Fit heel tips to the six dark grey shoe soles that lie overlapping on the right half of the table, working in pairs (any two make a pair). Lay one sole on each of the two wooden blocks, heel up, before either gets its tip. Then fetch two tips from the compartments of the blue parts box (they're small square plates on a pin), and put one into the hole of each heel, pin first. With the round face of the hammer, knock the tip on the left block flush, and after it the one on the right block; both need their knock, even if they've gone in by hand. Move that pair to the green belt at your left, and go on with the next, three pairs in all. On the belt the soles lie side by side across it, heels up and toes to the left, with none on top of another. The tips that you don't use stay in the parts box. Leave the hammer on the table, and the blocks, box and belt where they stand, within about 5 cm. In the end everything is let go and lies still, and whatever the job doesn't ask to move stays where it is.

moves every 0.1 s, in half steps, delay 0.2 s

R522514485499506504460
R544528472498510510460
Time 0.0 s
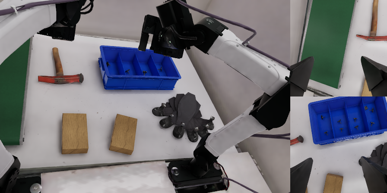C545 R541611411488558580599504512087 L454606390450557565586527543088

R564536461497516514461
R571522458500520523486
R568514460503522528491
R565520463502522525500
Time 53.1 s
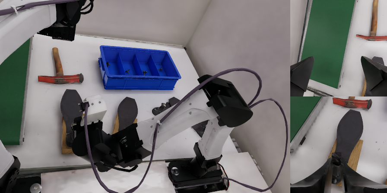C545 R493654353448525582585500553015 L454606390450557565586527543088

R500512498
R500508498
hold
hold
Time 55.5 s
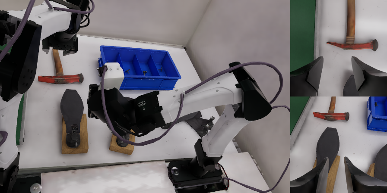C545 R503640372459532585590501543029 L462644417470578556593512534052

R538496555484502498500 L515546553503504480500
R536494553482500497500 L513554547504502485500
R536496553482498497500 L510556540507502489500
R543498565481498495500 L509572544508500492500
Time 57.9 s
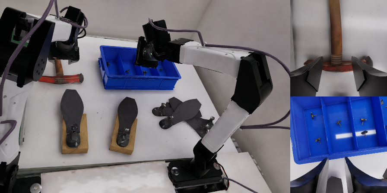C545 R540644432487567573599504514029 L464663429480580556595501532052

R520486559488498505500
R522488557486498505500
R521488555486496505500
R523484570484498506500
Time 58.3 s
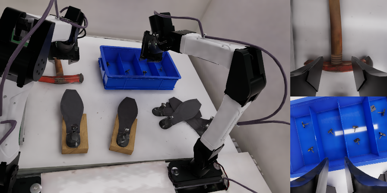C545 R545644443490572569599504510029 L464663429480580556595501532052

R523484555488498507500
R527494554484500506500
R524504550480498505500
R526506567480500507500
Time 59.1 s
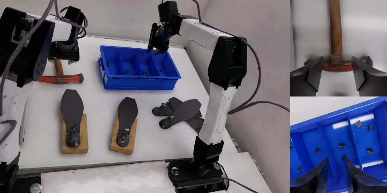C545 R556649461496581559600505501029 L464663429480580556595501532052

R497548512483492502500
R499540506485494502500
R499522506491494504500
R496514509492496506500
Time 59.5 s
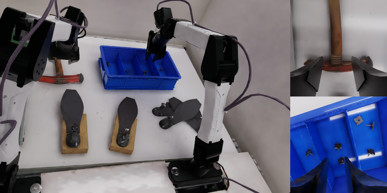C545 R556661461498587550600501502029 L464663429480580557595501532052

R494514509494496507500
R494512509494496507500
R494508507494496507500
R494504509496496507500
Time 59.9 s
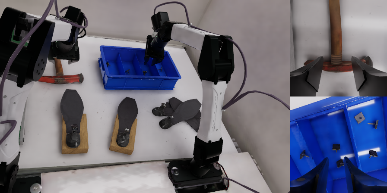C545 R556665461499589546600500502029 L464663429480580557595501532052

R496502509496496507500
R494502509496496507500
R496502509496496507500
R494496509498496508500
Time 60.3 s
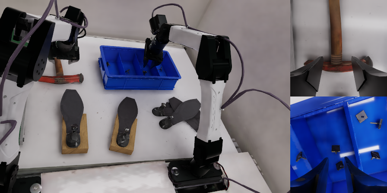C545 R556669461500590544600499502029 L464663429480580557595501532052

R496490509498496508500
R496486509500496508500
R494484509500496508500
R496484509500496508500
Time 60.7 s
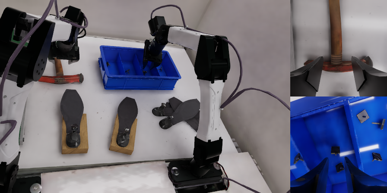C545 R556670461500590543600498503029 L464663429480580557595501532052

R494484509500496508500
R496486507500498508500
R497492503
hold
hold
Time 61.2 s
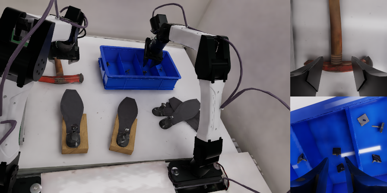C545 R556668462497590544600502503029 L464663429480580557595501532052

hold
hold
hold
R500514500497500497500
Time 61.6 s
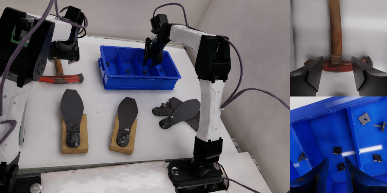C545 R556668462496590543600503504029 L464663429480580557595501532052

R500524500495500497500
R500534498493500496500
R501534494493500496500
R502528492495500497500
R501520496
R501518496497500497500
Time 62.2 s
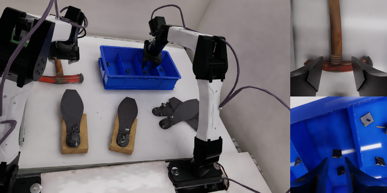C545 R556673462497592540600501504029 L464663429480580557595501532052

R501522496
R501528496495500497500
R501524496
R500516498
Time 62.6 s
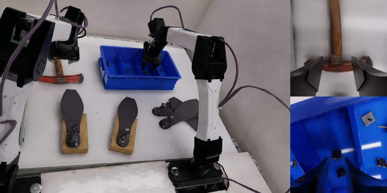C545 R556675462498592538600501504029 L464663429480580557595501532052

R500508500
hold
hold
hold
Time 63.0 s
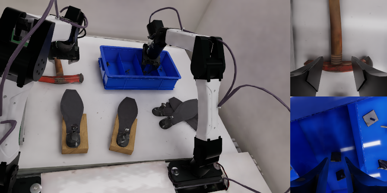C545 R556677461498593537600500504029 L464663429480580557595501532052

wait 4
R502502500500500498471
R502502500500500498471
R502500500500500498483
R501500502500500498486
R501500502500500498486
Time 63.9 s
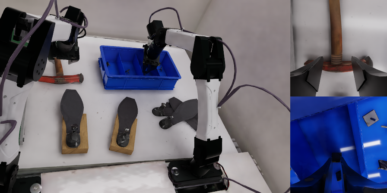C545 R556677461498593537600500504015 L464663429480580557595501532052

R501500502500500498486
R500462506508500502490
R500424508517500506490
R499390512525500508490
R497354514530502512490
R496330517536502513490
R496326515537502516490
R498372508528502511490
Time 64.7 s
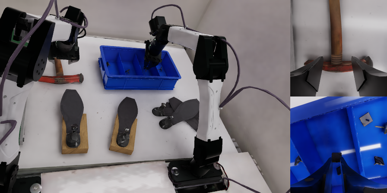C545 R555666463496589545600503504015 L464663429480580557595501532052

R499412504518500509490
R500444502511500505490
R500460502509500504490
R498460501509500504490
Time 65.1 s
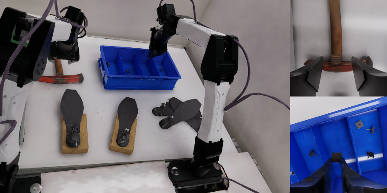C545 R555655464493585552600505504015 L464663429480580557595501532052

R498460501509500504490
R498460501507500504490
R500464502507500504490
R500474502505500503490
R498486501
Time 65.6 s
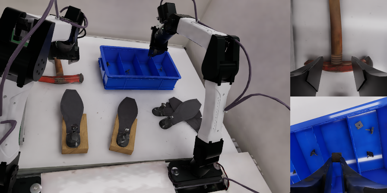C545 R555651464492583555600506504015 L464663429480580557595501532052

R498498500
R498506500
R500506500
R498506500
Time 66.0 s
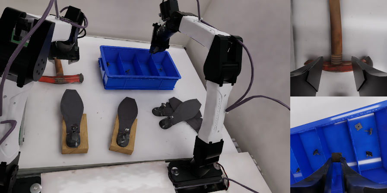C545 R555649464492583556600507504015 L464663429480580557595501532052

R498506500
R498506500
R498506500
R498506500
R498506500
R498506500
R493504471506496501490 L499516498500498500500
R486502441512492501490 L497534497500496500500
R483498415518488503490 L495550495500494500500
R479480437520490503490 L495550495
R473466452528490505490 L497556495
R479472453530492504490 L498558500
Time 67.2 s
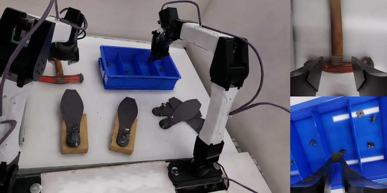C545 R553650452488581558599508510015 L464666429479580557594502533052

R486494426527490501490 L500568500
R488496443521492499490 L499564498
R484486448524492502490 L499562498
R486484449526494503490 L499560498
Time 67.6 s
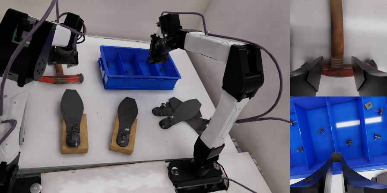C545 R551649441483576563598508516015 L464670429478579557594502534052

R488496425527492501490 L499564498
R490494444520494501490 L499560496
R489488448524494504490 L499550496
R491490448524496504490 L499536496
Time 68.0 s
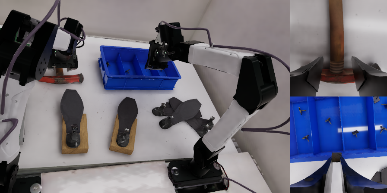C545 R548647431478570568597508523015 L464675429478579557594501534052

R493502424524494502490 L499528496
R491500440520496503490 L500530494
R491494446521498505490 L498530491
R494496445521500505490 L498528491
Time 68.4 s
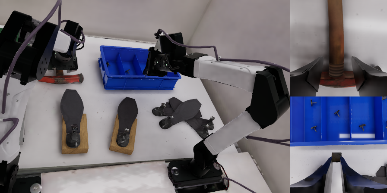C545 R546646420471562573595508531015 L464676430478579558594501534052

R492502426521498505490 L500522494
R494502443517498504490 L500510500
R497498448519500507490 L500504498
R497502446519502507490
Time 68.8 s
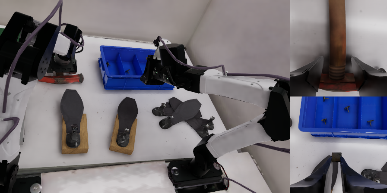C545 R543644409465554576592507538015 L463679429478579557594501535052

R497508425521500507490
R496506441517500506490
R501502449516504508490 L501502496
R501504447518506509490
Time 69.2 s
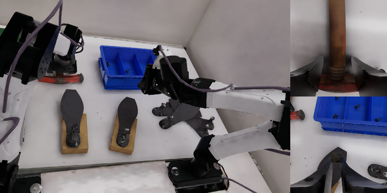C545 R540643398457546578589507545015 L463679429478579557594501535052

R500508428519502507490
R504510445515504506490
R506504452516506508490
R507506450518508509490
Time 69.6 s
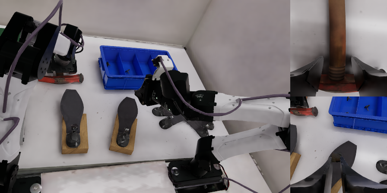C545 R537641386451537579586507551015 L463679429478579557594501535052

R501510430520504509490
R505510450515506508490
R509506457516508510490
R511508457518508511490
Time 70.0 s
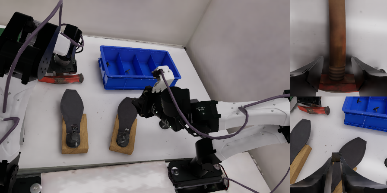C545 R534640375444530577582507557015 L463679429478579557594501535052

R508512446520504509490
R508514459516504508490
R513528483513510505490
R516538494510512502490
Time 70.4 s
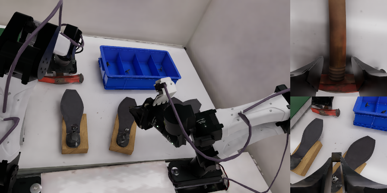C545 R533639365439521577579508560015 L463679429478579557594501535052

R514548493508510500490
R512546493507508498490
R514540495506510500490
R513536497506508500490
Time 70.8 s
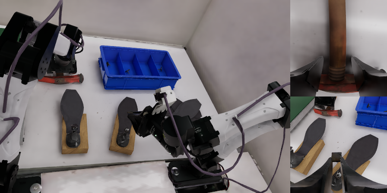C545 R532643363440517578580508559015 L463679429478579557594501535052

R515536498504508499490
R516536500504508499490
R517536498505508497490
R516534500505506497490
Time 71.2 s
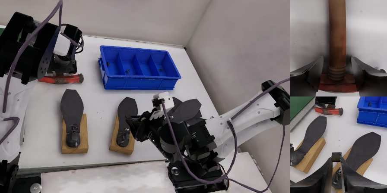C545 R532644361440516579580509559015 L463679429478579557594501535052

R517530504505506495490
R519526507505506495490
R520524509505506495490
R520526509506506493490
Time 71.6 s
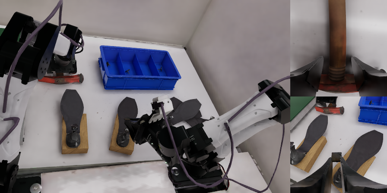C545 R531646360440515579580510559015 L463679429478579557594501535052

R520526509506506493490
R517522506506506493490
R510512502503504497490
R506504501
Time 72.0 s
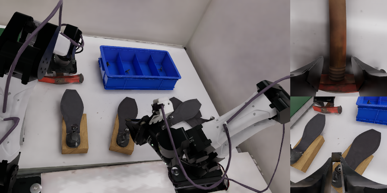C545 R533648361442515580581507558015 L463679429478580556594501535052

hold
hold
hold
hold
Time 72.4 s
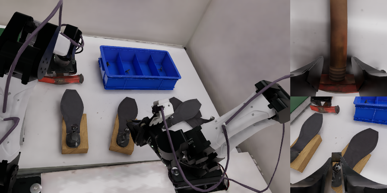C545 R534649361443515581582507557015 L463679428478580556594501535052

hold
R500506498
R499512496
R500516494
R500520494
R498516493
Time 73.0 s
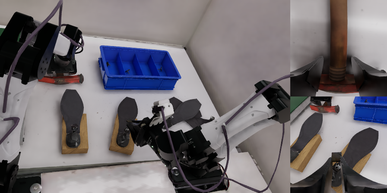C545 R534650361443515581582506557015 L463679428478580556594501535052

R497508495
R497502497
R497498497
hold
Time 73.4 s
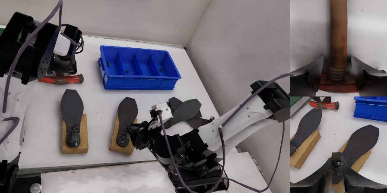C545 R534652360443515581582505557015 L463679428478580556594501535052

hold
hold
hold
R496506499
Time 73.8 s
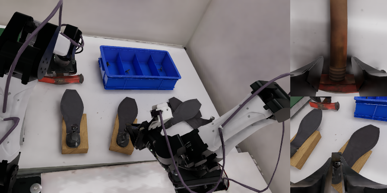C545 R534652360443515581582506557015 L463679428478580556594501535052

R496512499
R498512500
R500512498
R499510498
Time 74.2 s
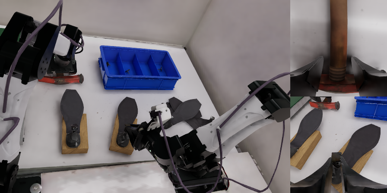C545 R534654360443515581582505557015 L463679428478580556594501535052

R499510498
R500514500
R500514498
R500512498
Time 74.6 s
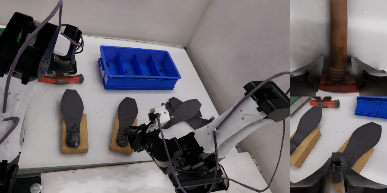C545 R534656360443515581582506557015 L463679428478580556594501535052

R500508498
hold
hold
hold
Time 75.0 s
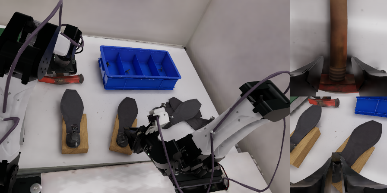C545 R534657360443515581582506557015 L463679428478580556594501535052

hold
R500502500500500498522 L500498502502500500460
R500502500500498498522 L501498502502500499460
R500502500500498498520 L500498502502500499460
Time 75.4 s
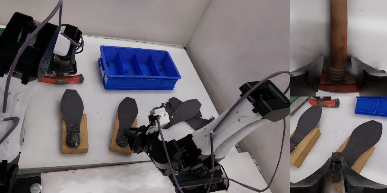C545 R534657360443514581582507557015 L463679428478580556594501535041

L500498502502500500474
L501498502502500500474
L500498502502500500474
hold
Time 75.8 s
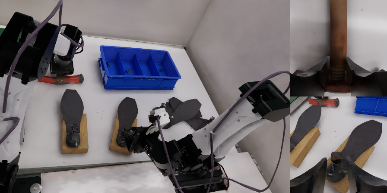C545 R534657360443514581582507557035 L463679428478580556594501535027

R498454500 L500468500
R498408500 L502438499
R508384517495502497500 L506416491503508513490
R518384534490506489500 L509392488505516528490
R543440558487508470500 L510374494513520536490
R557488575482510458500 L515360504521522538490
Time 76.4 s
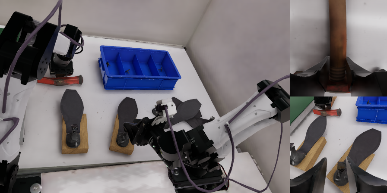C545 R533639361443513581582516555035 L463678424477583551594506532027

R559514569478506457500 L512358511528520534490
R558514564473504462500 L503362513528518534490
R553504559469504469500 L498368510528516536490
R548494556469504476500 L498374510528514536490
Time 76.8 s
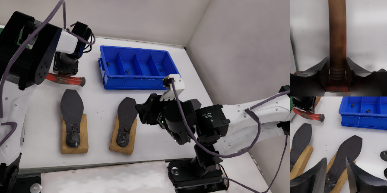C545 R543637375455531584589505545035 L467667421473578556596522517027

R551492552469502478500 L502374507530516535490
R552492548467500477500 L503370505530518535490
R553490544468500479500 L502368507533516533490
R556486541469500484500 L504366509537516532490
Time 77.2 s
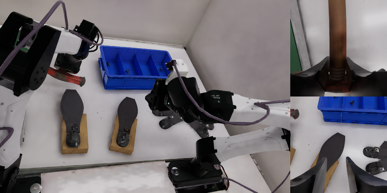C545 R551637386466545583593502537035 L468661418470574560594533507027

R557488537469500486500 L506366508540516531490
R559492536469500486500 L509370506540516531490
R559492534468500488500 L509372504540516529490
R560490532471498491500 L512372503543516527490
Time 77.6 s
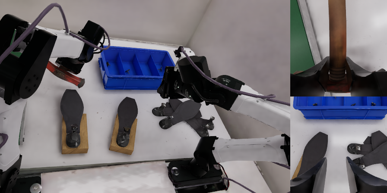C545 R562635395477559578596500528035 L471653414469568567589546495027

R564488531472500495500 L511374499543516527490
R541486517480496497500 L506384508540508521490
R541486517482494499500 L509386506541506519490
R545484518482496499500 L510390502540506521490
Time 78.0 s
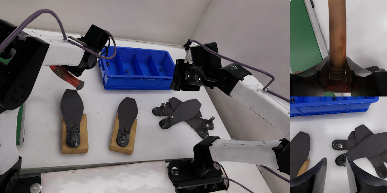C545 R574635402487570570598498520035 L474647409471561574581556486027

R565482529479502501500 L513390491540510523490
R546482522485500502500 L509396498537506518490
R543482517485496502500 L509392498539506516490
R547484518485498502500 L509392496541504517490
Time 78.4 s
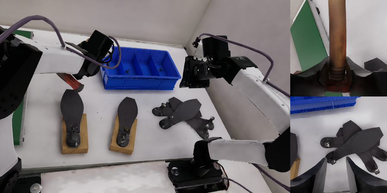C545 R585635406492577563599498515035 L476644405473555579573565479027

R565480527483504502500 L513394483540508521490
R550482521487502501500 L511400490537504516490
R547484518487498503500 L511398490540504514490
R551482519485500502500 L510398486539502516490
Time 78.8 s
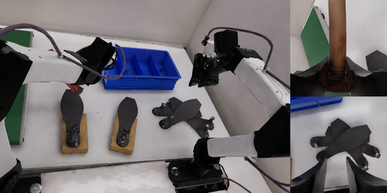C545 R595635410496583556600498510035 L479641401476550584564573475027

R569480528483504504500 L515402475538506520490
R552482522489504503500 L512406485536502513490
R521486507495496505500 L515404473537504516490
R495484497499492504500 L519402459540506521490
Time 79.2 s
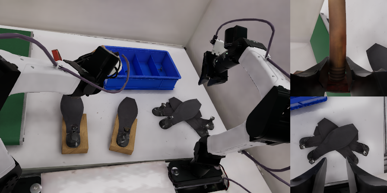C545 R605635414499587549600498505035 L483638396480543588553580472027

R488480497503492505500 L516410463537504516490
R490480499503496505500 L522408456537506518490
R491480502505496505500 L520408454537506518490
R491480502505498505500 L513414458535502515490
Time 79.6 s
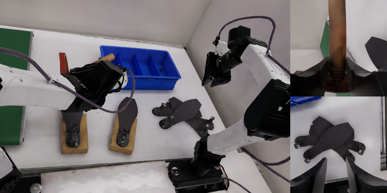C545 R606635413498588547600498507035 L488635388486536592539587471027

R496486501 L518418447533506517490
R498492500 L518416445534504519490
R500496498 L510422451531500514490
L515426448530502514490
